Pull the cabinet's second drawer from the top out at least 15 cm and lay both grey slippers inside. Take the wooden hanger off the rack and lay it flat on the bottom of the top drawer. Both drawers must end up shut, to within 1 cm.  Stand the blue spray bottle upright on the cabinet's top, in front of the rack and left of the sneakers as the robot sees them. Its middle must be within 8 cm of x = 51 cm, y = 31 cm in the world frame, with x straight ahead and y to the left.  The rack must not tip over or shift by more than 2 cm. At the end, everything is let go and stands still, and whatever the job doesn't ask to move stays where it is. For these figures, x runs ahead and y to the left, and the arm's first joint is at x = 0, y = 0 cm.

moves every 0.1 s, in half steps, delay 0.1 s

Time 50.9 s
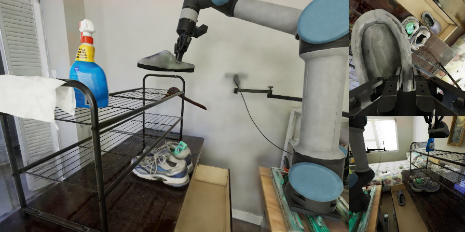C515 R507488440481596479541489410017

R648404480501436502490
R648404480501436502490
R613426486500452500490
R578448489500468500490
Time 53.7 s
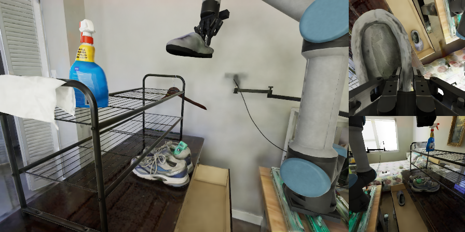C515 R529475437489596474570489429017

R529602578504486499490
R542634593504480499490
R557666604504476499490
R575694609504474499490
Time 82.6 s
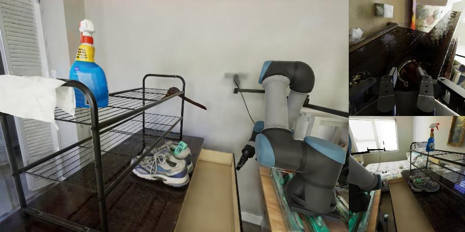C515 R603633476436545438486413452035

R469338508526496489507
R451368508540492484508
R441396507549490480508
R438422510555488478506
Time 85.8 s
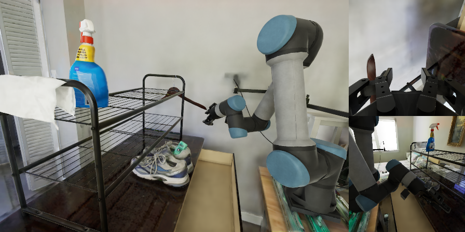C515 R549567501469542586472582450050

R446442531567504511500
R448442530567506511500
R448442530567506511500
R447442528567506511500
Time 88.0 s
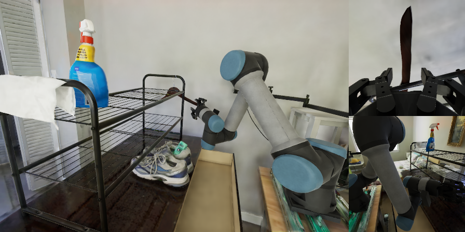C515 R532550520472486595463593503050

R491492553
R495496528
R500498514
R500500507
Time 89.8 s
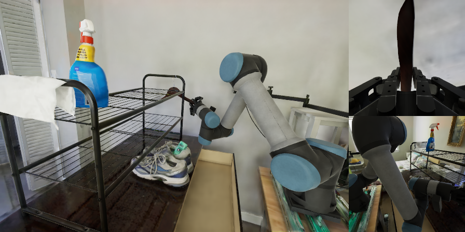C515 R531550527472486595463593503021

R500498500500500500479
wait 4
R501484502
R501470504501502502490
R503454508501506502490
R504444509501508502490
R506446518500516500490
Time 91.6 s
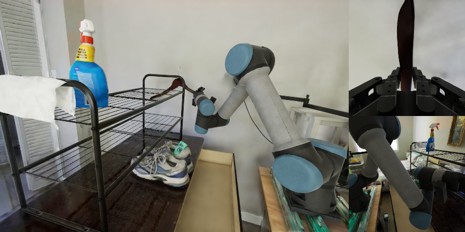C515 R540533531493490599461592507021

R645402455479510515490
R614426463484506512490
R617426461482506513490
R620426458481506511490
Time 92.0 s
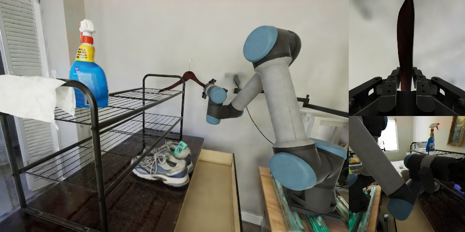C515 R555522527497497600457590501021

R632418455479506512490
R642410451478506513490
R648406449477508516490
R614428460482506513490
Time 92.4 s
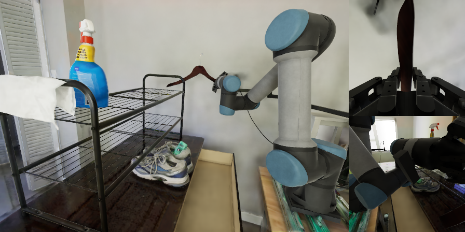C515 R571512521500506600452588495021

R616428459482506513490
R617426458480506514490
R630418454479506515490
R642410451476506515490
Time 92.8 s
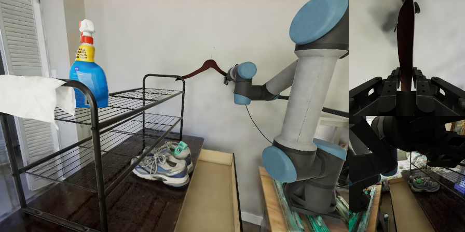C515 R585502517502514599447584489021

R648406449476506515490
R613430459482506513490
R615428458482506513490
R616424456482506513490
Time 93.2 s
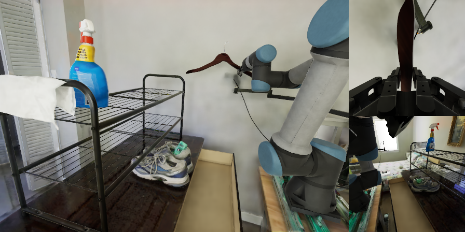C515 R602493511503523597442580483021

R592438467485504510490
R567452477490504507490
R538470485495502503490
R520482493
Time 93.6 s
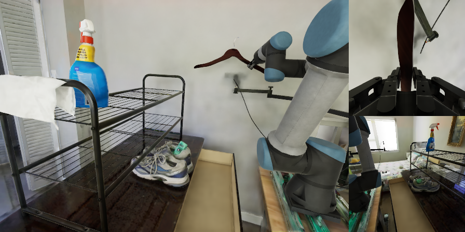C515 R612486507504529596439576479021

R510490497
R506494501
R503496500
hold
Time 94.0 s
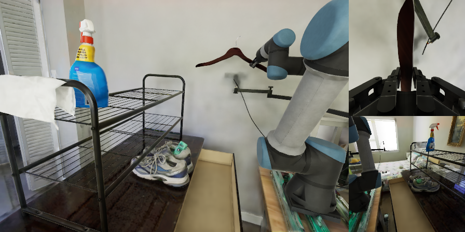C515 R613485507504529595438576479021

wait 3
R498508504497498500490
R496530508491496494490
R493566515479492488490
R488608521465488478490
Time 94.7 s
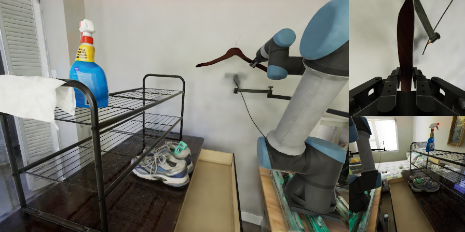C515 R613486507504531595440577478021

R482656523450480472490
R474700519436472462490
R467740509424462456490
R459770490415450453490
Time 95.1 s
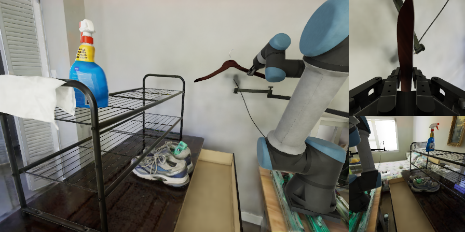C515 R611504510501549587452577457021

R465718486432458463490
R462730463426450462490
R457740440421440461490
R452764412411428461490
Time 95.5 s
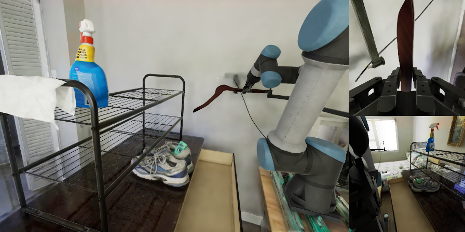C515 R607532508497574567476565428021

R460712420426440469490
R457716395423432471490
R457710374420426474490
R457714347413416478490
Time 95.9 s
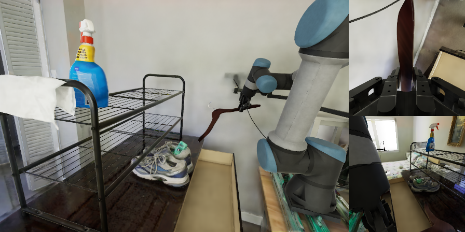C515 R602559498494592539507539408021

R464666371430432484490
R468656356429428490490
R472640348429428494490
R475630338427426498490
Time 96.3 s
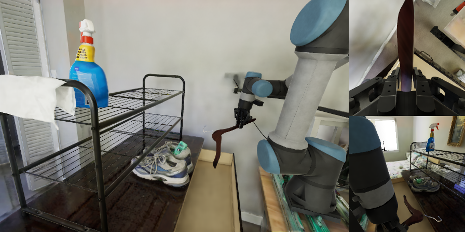C515 R598580482494600507537509408021

R479616336428428500490
R481596346434434503490
R486574367445446505490
R491552398459460505490
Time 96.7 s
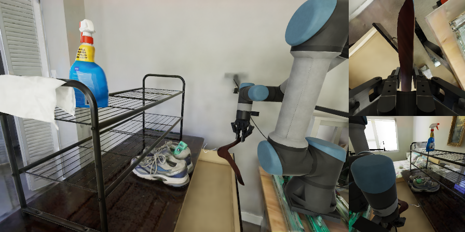C515 R595593464496597477562484423021

R496532432472474503490
R497520458482484503490
R499512474490492500490
R498508484493496500490
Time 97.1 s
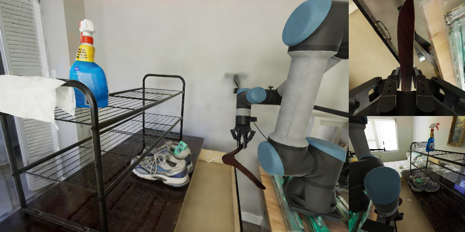C515 R595596457498594467570478432021

R499506488
R499504491
R500504493
R499502496
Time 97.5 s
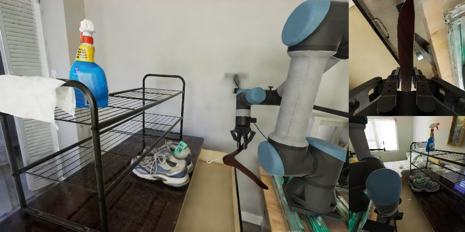C515 R595597456498594465571477433021

hold
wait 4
R494510502500500497490
R488520504501500494490
R482530506499500491490
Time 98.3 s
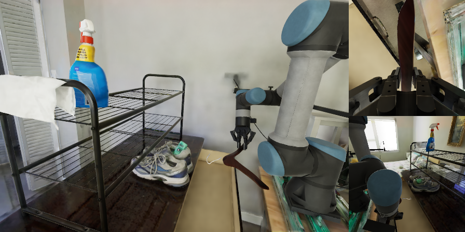C515 R594597456499594465571476433021

R480536507497500490490
R479540508497500490490
R477540509497500490490
R475540510497500490490
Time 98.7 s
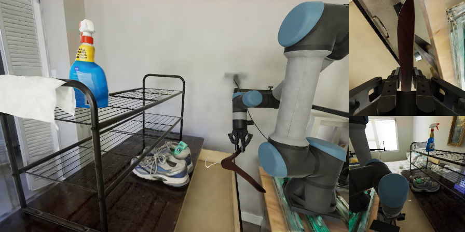C515 R592602456503593464570472434021

R474540511498500487490
R481530511499500491490
R478530511499500491490
R477528512500500493490
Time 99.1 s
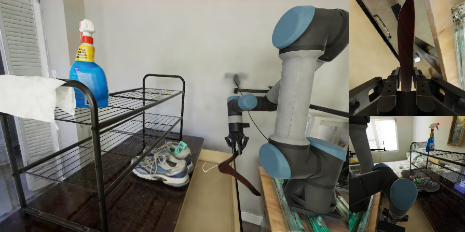C515 R589606456507592462568468434021

R472530513500500493490
R469532515500500493490
R467532516499500491490
R467534516499500491490
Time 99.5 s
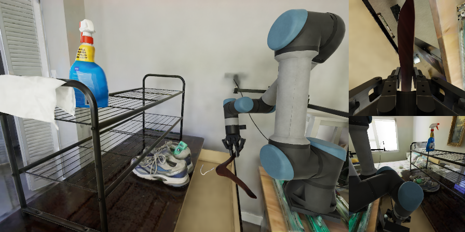C515 R586610457510592462567466435021

R466534514499500491490
R466534514500500493490
R464530516
R462528515
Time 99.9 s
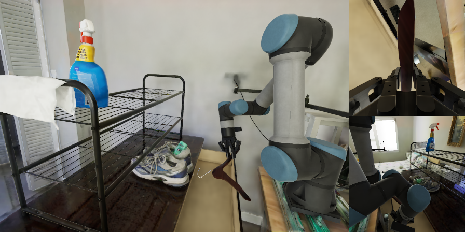C515 R582614459513591461566463435021

R458526517
R458524517501500502490
R456522517
R456522517
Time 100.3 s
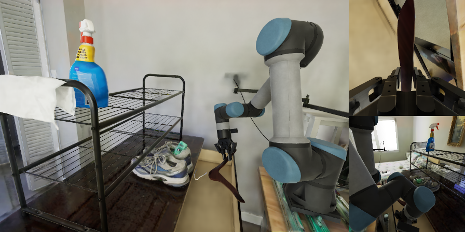C515 R577617460513591461566462435021

R456522517501502504490
R456522517
R460528516503502510490
R464534516505500514490
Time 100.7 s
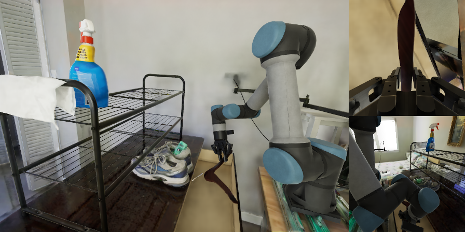C515 R573620462512591461566463435021

R468538513507500520490
R469542512508500521490
R473542510507500524490
R480534510507500520490
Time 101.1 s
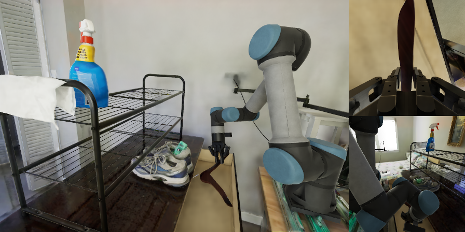C515 R569625463505593463569470434021

R481536508506500523490
R484536509506500523490
R486538508506500523490
R487536507506500523490
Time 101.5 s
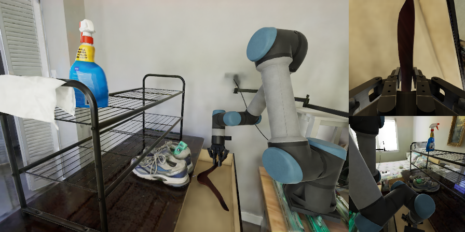C515 R566629464497594466571478433021

R487534507506502523490
R489530505507502520490
R492528506506502518490
R492526506504500517490
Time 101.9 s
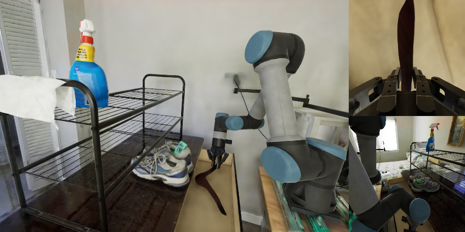C515 R565633464488594468573486433021

R493524505504500517490
R493522505505500514490
R493520505505500514490
R493518505504500512490
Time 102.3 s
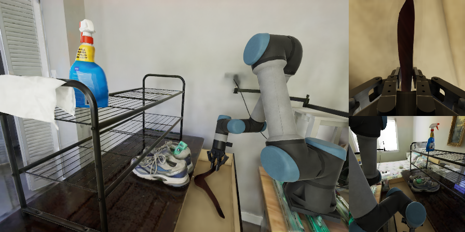C515 R564636464483594470574492433021

R496516505503502510490
R496516505503502510490
R496514505503502508490
R496512505503500508490
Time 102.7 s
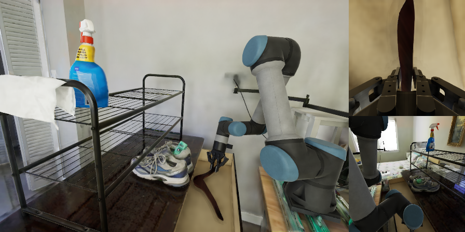C515 R563638465478593471574496432021

R498512504503500508490
R498510504502500506490
R498510504502500506490
R498508504502500506490
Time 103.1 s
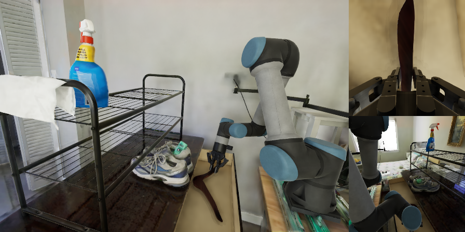C515 R563639465476593472574499433021

R498508504502502506490
R498508504502502506490
R500508503
R500508503
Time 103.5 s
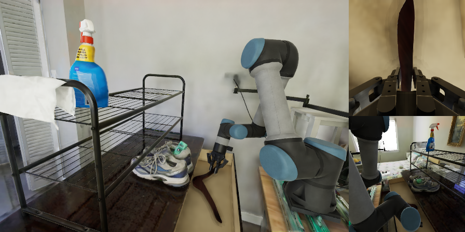C515 R562640465474593473574501432021

R500508503
R501508504
R502508503
R502506503500500500514
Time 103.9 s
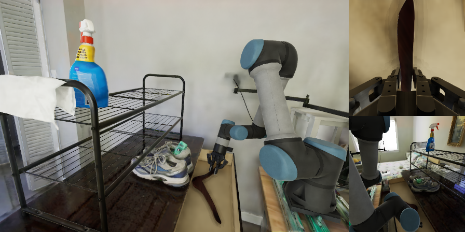C515 R562641465473592473574501432021

R502504503500500500514
R502504503500500500514
R501502504500500500514
R501502504500500500514
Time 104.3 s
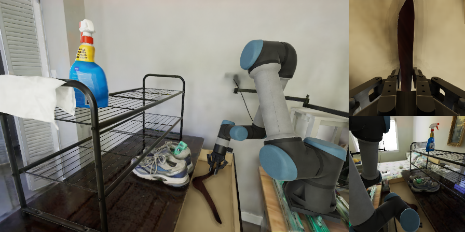C515 R562642464473592472574501432033

R501500504
R501500504
hold
hold
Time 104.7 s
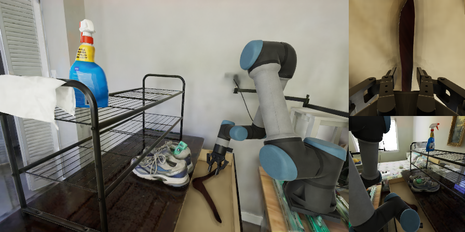C515 R562642465473592473574501432035

hold
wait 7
R500452500
R500404500
R505360497500504500500
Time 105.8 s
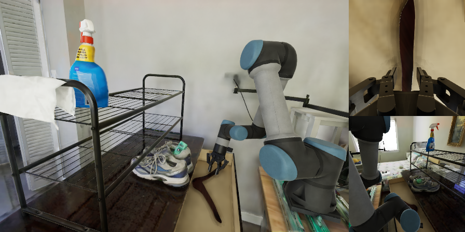C515 R562639465473592472574501432035

R513332493499506498500
R539338482493520493492
R564354469485532489492
R585376461480544485485
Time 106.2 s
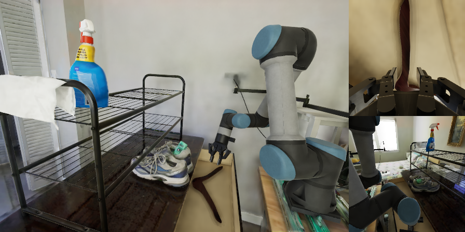C515 R565621464474592472570499429035

R600394454476552483485
R607408451474556481481
R610414448473558480486
R612418447473558480482
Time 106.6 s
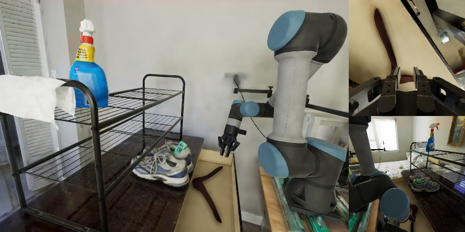C515 R577608459474591468553486416020

R614418446473558480486
R597440453477552482483
R580460460480544485487
R564480466482538486490
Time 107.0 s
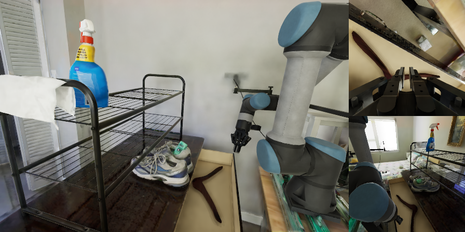C515 R589599453473590465531473409006

R552494473485532489494
R536510482489526491500
R522524489491520494500
R511536495494514495500
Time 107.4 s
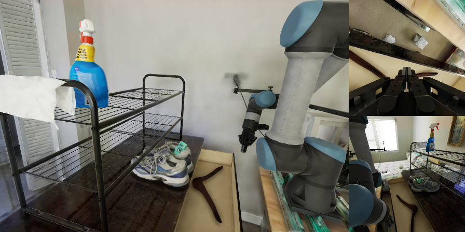C515 R595599450473589463518467408001

R503544498495512496500
R500548497495510496499
R499550498496508498499
R497550500498508497499
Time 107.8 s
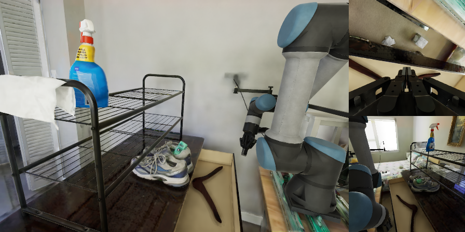C515 R596604450472588462514464408001

R497550500498508497499
R497550500498508497499
R497550500496508498499
R494550499496508498499
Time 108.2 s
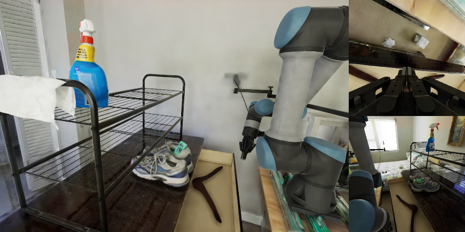C515 R596610450472588462510463408001

R494550499496506498499
R494550499496506498499
R494550499496506498499
R494550499496506498499
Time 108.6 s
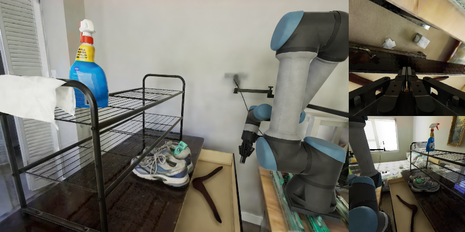C515 R595616451472588461507462408001

R494550499496508498499
R494550499496508498499
R494550499498508497499
R494550499498508497499
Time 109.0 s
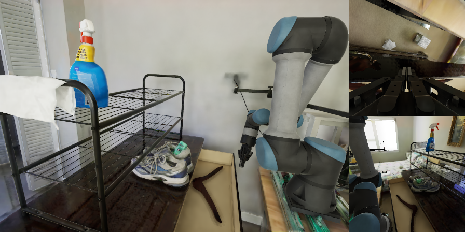C515 R595622451472588461504460408001

R494550499498506497499
R494550499496506498499
R493550497496506498499
R493550497496506498499
